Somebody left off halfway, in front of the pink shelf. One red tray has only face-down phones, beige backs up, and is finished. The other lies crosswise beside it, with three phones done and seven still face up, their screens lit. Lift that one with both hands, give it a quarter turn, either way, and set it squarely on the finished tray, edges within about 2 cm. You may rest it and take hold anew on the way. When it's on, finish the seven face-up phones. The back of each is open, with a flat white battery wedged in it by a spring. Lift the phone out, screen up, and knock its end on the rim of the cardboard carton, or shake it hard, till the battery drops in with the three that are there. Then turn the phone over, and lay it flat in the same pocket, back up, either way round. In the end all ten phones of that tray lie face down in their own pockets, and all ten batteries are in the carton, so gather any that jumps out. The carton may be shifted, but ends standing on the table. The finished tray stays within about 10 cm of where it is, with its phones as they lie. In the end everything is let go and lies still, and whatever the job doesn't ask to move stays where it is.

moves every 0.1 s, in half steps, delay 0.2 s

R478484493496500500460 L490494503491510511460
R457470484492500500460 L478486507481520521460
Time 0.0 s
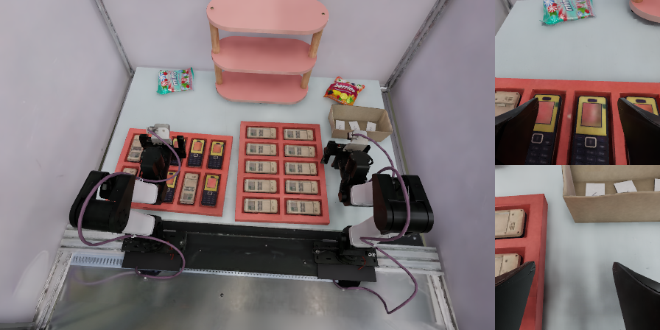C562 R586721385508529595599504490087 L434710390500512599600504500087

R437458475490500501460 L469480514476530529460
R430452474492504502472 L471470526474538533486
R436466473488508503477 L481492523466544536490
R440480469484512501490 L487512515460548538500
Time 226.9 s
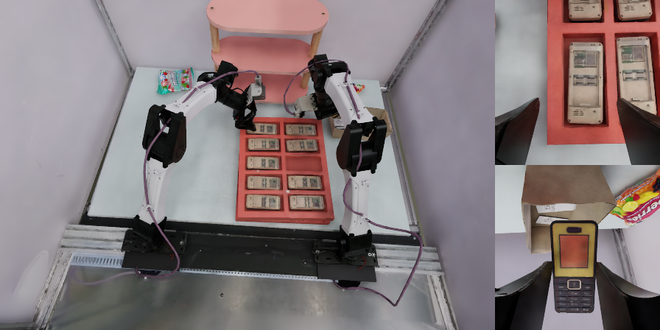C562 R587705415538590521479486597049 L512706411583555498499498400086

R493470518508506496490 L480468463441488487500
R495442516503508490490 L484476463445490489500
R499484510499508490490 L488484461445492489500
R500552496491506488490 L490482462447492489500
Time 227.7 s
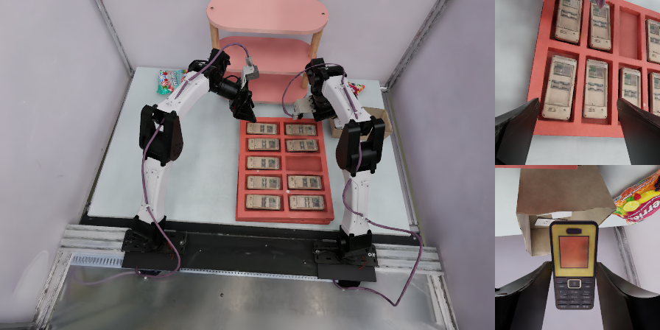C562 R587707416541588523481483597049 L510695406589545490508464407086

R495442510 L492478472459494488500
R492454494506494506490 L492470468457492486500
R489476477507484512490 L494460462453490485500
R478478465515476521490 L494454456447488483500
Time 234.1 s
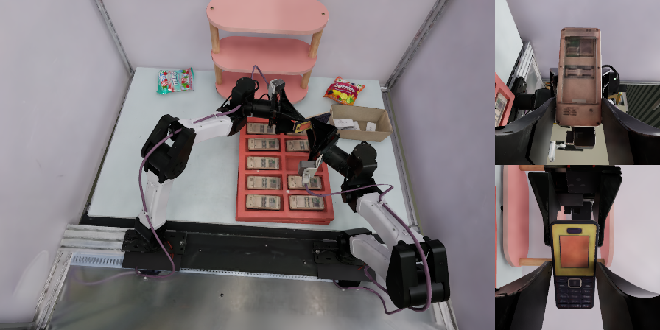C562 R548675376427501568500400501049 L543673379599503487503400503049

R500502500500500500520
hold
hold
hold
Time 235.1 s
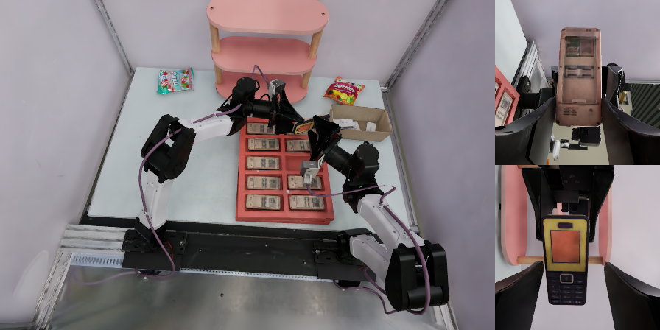C562 R552673374428499570500400499073 L542675378599506485505400495049

R544540492460526538500 L420508496566512506490
R554550499454532543500 L437524483566516506490
R558550503454536545500 L451540477566518506490
R558550503456536544500 L472552471564518507490
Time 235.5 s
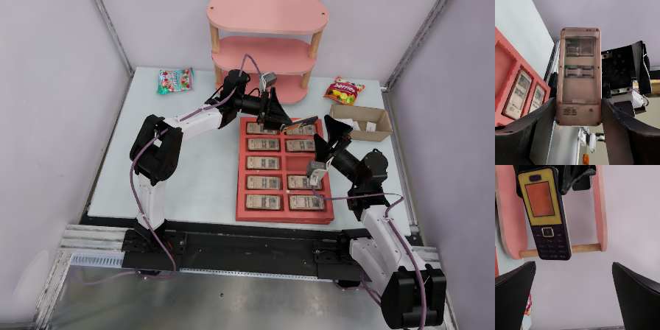C562 R556670371434495575514401506086 L532676379598515486510406467049

R558554503456538546500 L487558473564516507490
R560558505454538547500 L500562470565514509490
R560558505456538546500 L510564471565512511490
R560558505456538546500 L520562469565514511490
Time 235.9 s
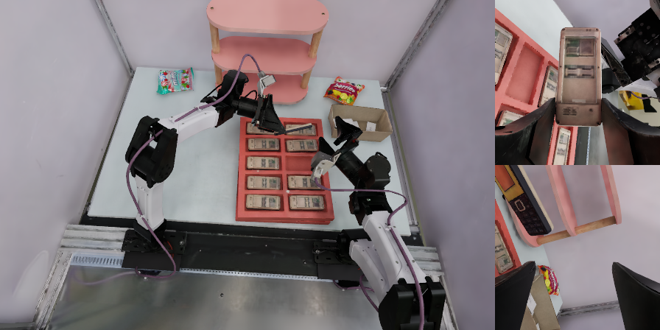C562 R562672371447496585534408517086 L531683378596523485510420441049

R558552505458538546500 L523560473565512511490
R556546503460538546500 L523560481563510511490
R556536503464538544500 L523562485563510511490
R554526505468538544500 L523560487563510511490
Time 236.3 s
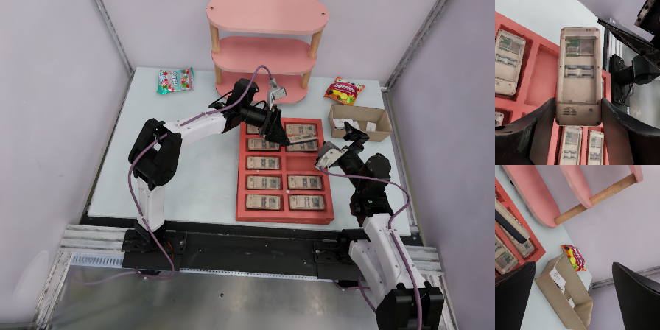C562 R569679372461504592555421527086 L536691373594531487508441420049

R552520505470538544500 L525564489563510511490
R550524505468538546500 L525570489563508511490
R550526505468538546500 L526570493563508511490
R550532505468538546500 L524572499565508509490
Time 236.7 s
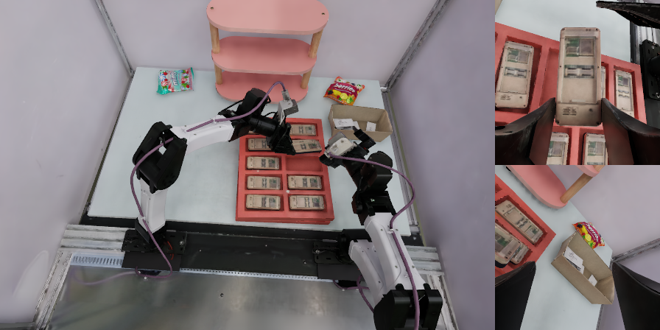C562 R575681372475511596572436526086 L542697370592539491506466406049

R548532505468538544500 L522572505565508509490
R546530504470536544500 L513574511547506509490
R544528504470536544500 L503574514529504510490
R544526502472538544500 L495566514515502509490
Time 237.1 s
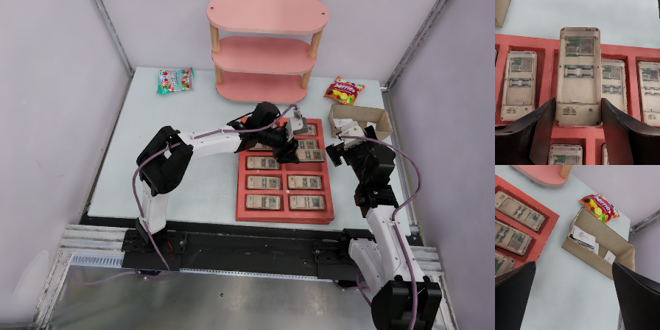C562 R581687374487524596587456523086 L547704367590544498502493400049

R540526502472536544500 L492556508506502506490
R530520498480528531500 L492540504504502504490
R528518498482526529500 L492534502
R524516497483524527500 L492532500
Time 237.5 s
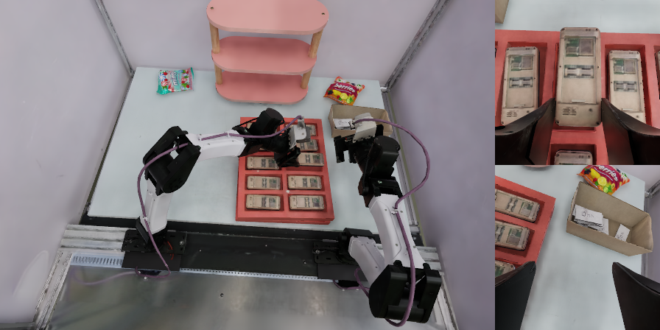C562 R587691375497536593596475513086 L547710368588547500501497400049

R526514501483524527500 L492532498
R522508499487520521500 L492532498
R520508497489518519500 L490534499
R518506497491516517500 L490532501
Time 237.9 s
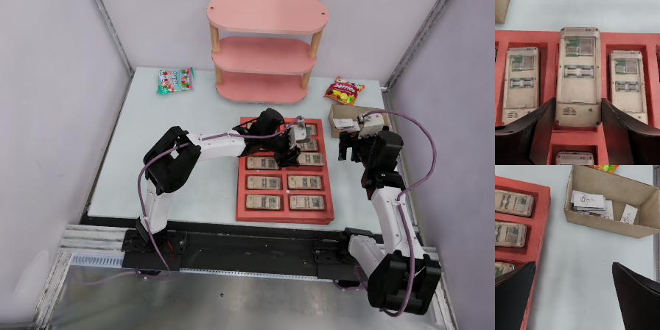C562 R590694375501543590599487506086 L547710368588547500501498400049

R522506499489518519500 L490532499
R522508499489518519500 L492528498
R518506499491516517500 L496516500
R510502497495510512500
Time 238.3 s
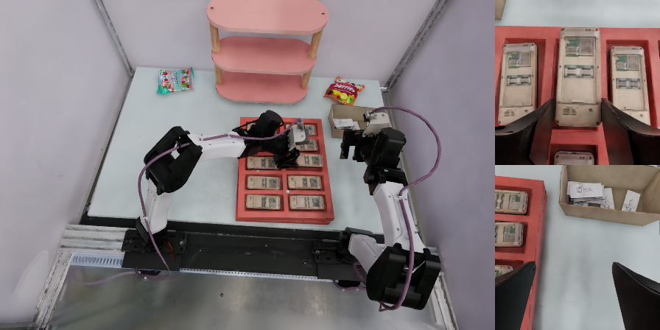C562 R592695375503549587600494499086 L546713368588548499501498400049

R506498500496506508500 L500494504
R504494500498504504500 L500494502
R504494502 L498496500
R504494500
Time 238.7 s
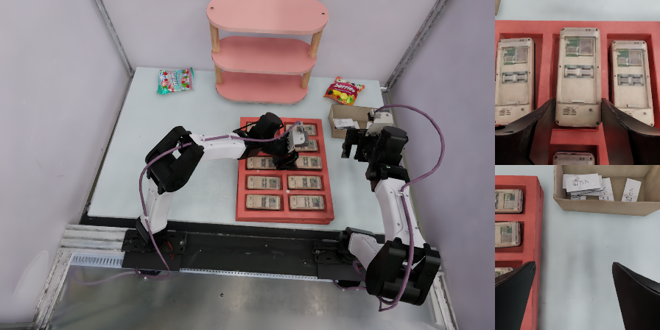C562 R593696375505551586600498496086 L547714368588548500500499400049

R504494502
R504496500
R504498502
R502500500
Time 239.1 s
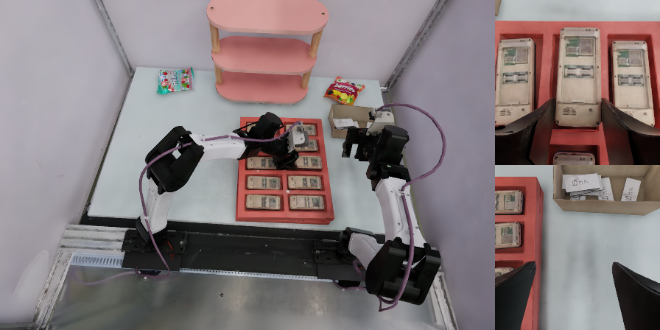C562 R593695375505551586600499495086 L546714368588548500500499400049

hold
L500496498
L500496498
L500496498
L502496506502498500490
L503496512504496500490
L503500512
L503502510
L503510510502496502490
L503516510
L503522510
L501526510500496504490
L500528508500496504490
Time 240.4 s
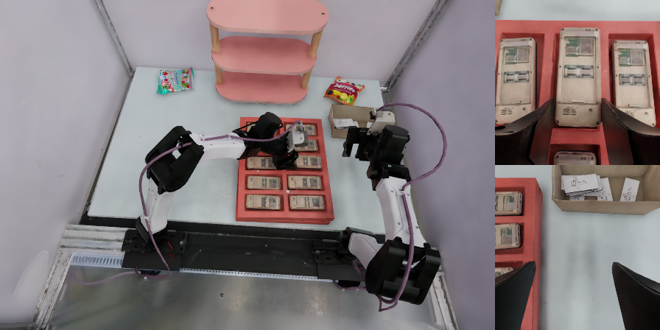C562 R594695375505552586600499494086 L546714368588548500501499400049

L500528508498496506490
L500524508500496506514
L500520508500496504508
L500518508500496504507
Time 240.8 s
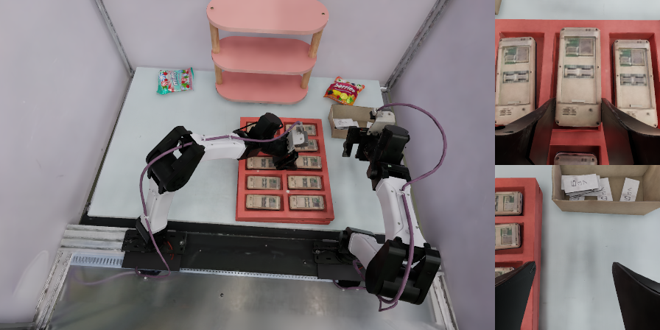C562 R594695375505552586600499494086 L546715369588548500501498400049

L500518508
L500518508500496504500
L498514506
L500506504
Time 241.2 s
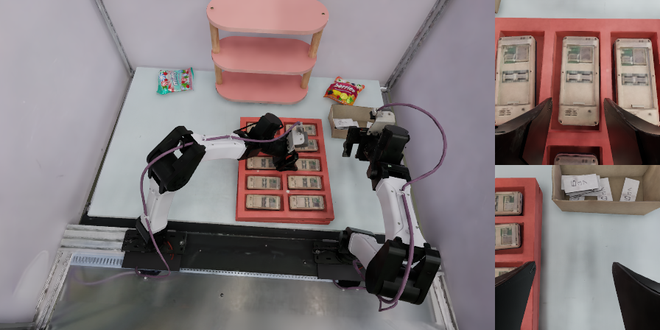C562 R594695375505552586600499494086 L546717369587549500501498400057

hold
L500498504
L502482504504498498500
L502466504506498496500
L502438504509498489500
L504412504511500485500
L476402507511486485530
L450396509509474487530
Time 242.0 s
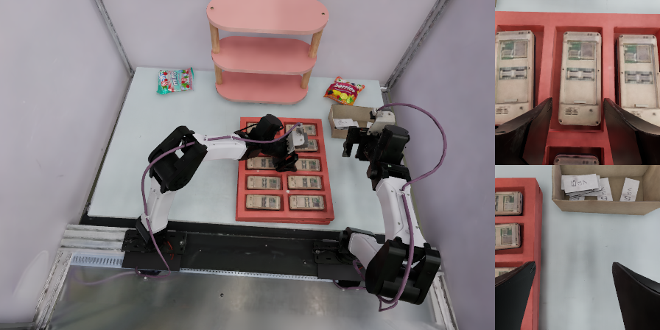C562 R594695375505552586600499494086 L546717369587549502503499400056

L422410508505464490522
L413430513502458494500
L409452517498454494500
L407466517496452496500
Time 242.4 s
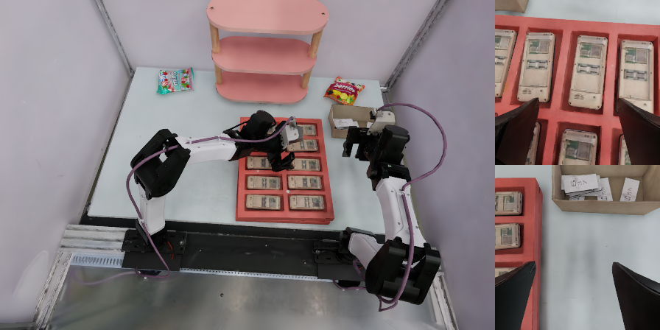C562 R594695375505552586600499494086 L537705371587546516516504401086

L407470515494452496500
L405466515496452494500
L407464515498452494500
L403468513496452494500
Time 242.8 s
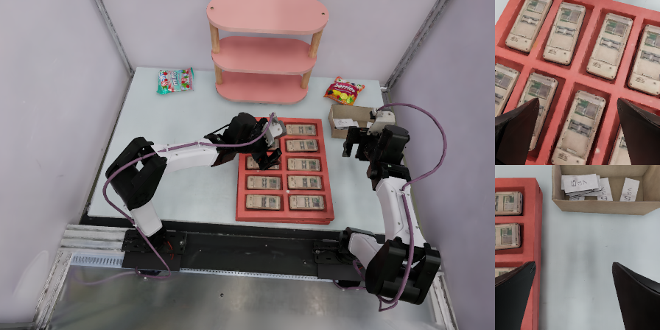C562 R594695375505552586600499494086 L523703373581547535538503408086

L403474513496452496500
L400482511494452496500
L398490510492452498500
L396494508490452501500
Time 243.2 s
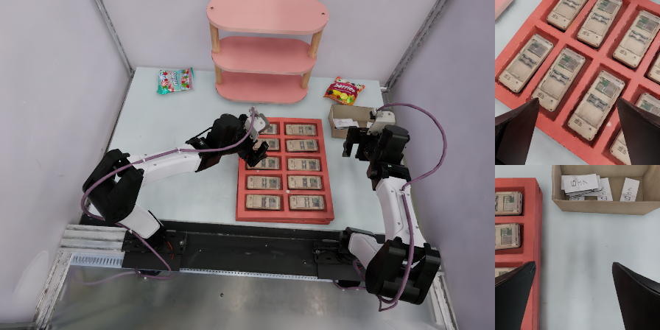C562 R594695375505552586600499494086 L510698376572545553558503418086

L394498506490452501500
L394500504490452501500
L392504502490452501500
L392504502488452501500
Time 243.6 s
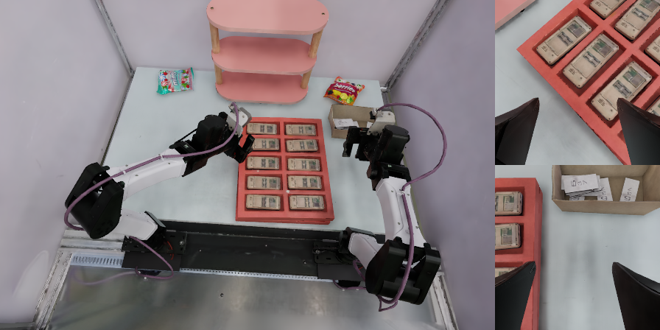C562 R594695375505552586600499494086 L496696378559545567575502434086

L392506502488452501500
L392508502488454503500
L392512500488454503500
L394514498488454503500
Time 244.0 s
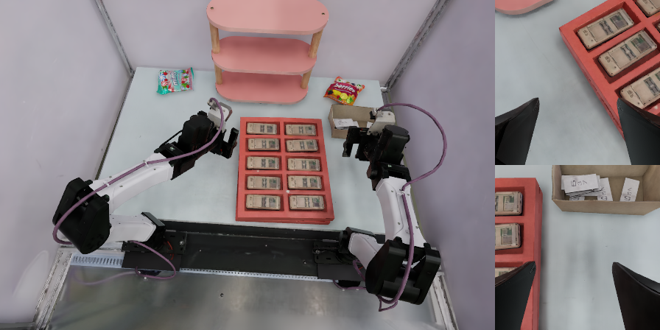C562 R594695375505552586600499494086 L481693381542546578588501453086

L400514495488456503500
L411514493490460501500
L423514492490466501500
L447514489492476500500
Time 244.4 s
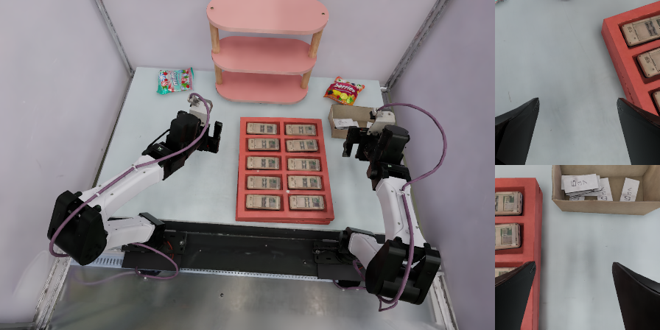C562 R594695375505552586600499494086 L467693383524548585596501472086

L457514488492480500500
L463514488492484500500
L461510490494484500500
L463508490494484498500
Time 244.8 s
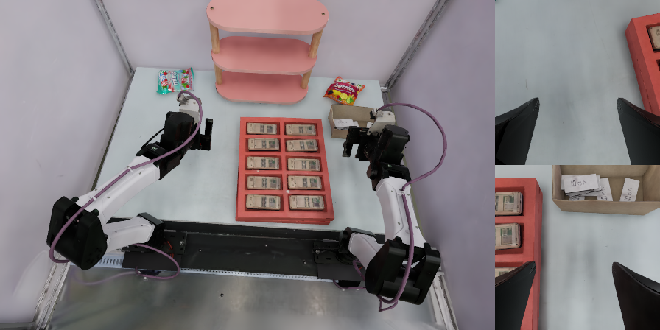C562 R594695375505551586600499494086 L461693384515549586598501482086

L469506490496486498500
L471506490496488498500
L471506490496488498500
L471506490496488500500
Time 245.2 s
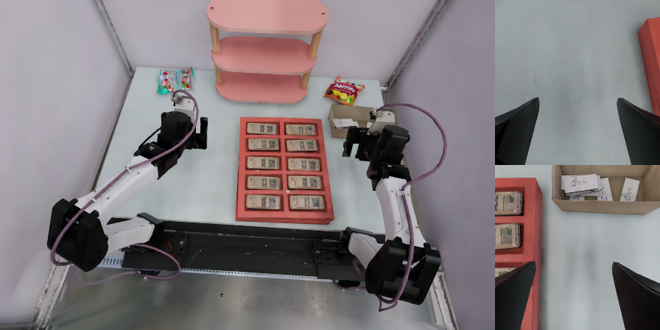C562 R594695375505551586600499494086 L456693384510550586599501488086

L479506489496490500500
L485508489496494500500
L489506489496496498500
L491506488496496498500
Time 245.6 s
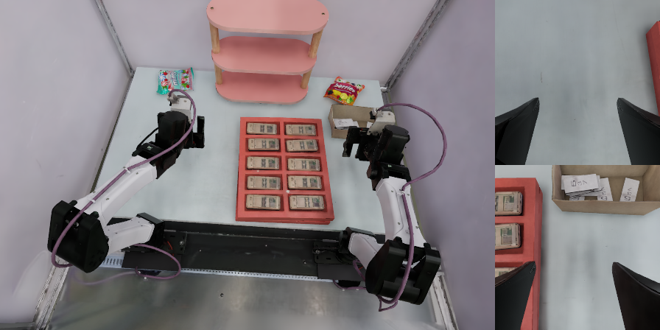C562 R594695375505551586600499494086 L454693384506550586600501492086

L493506488
L495504488
L495504490
L496504492
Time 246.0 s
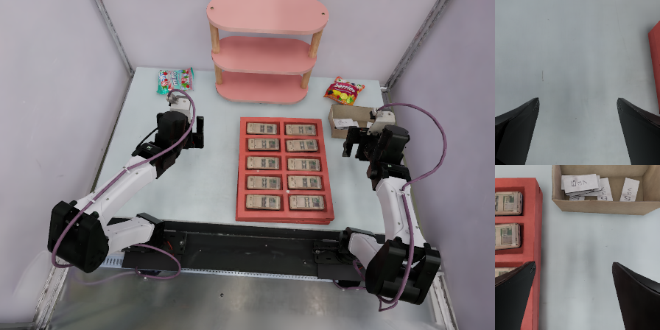C562 R594695375505551586600499494086 L453694384506551586600501493086

L498504496
L498506496
L500506498
L500504498
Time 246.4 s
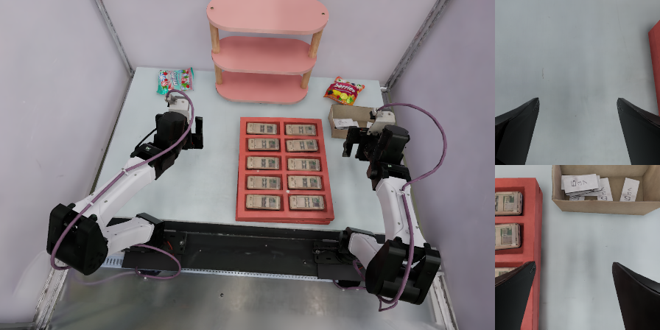C562 R594695375505551586600499494086 L453693383505551586600500494086

hold
hold
hold
hold
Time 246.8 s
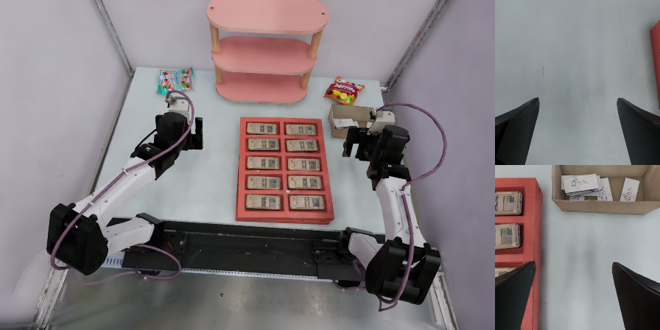C562 R594695375505551586600499494086 L453694383505552585600500494086

hold
hold
hold
hold
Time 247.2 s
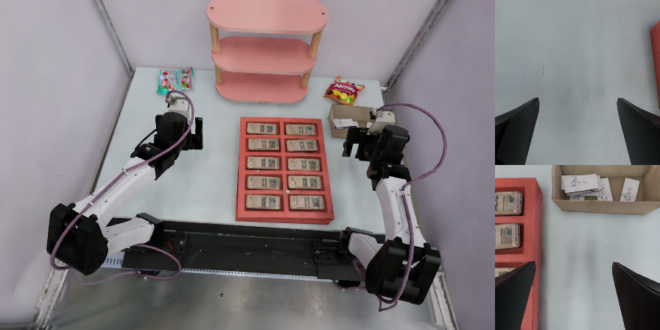C562 R594695375505551586600499494086 L453694383505552585600500494086

hold
hold
hold
hold
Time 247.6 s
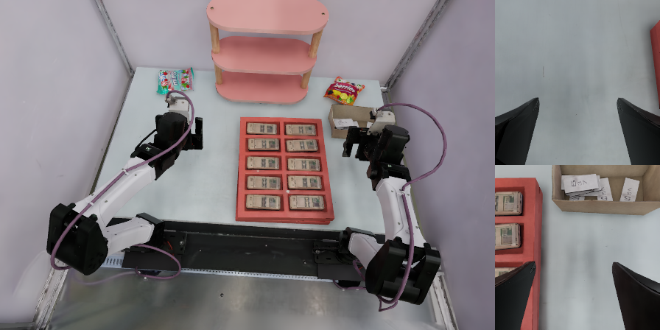C562 R594695375505551586600499494086 L453694383505552585600500494086

hold
hold
hold
hold
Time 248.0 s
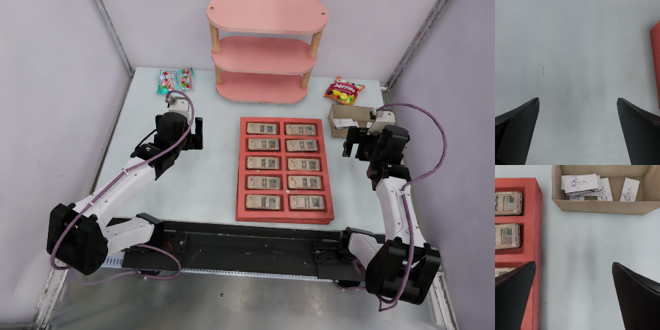C562 R594695375505551586600499494086 L453694383505552585600500494086

done
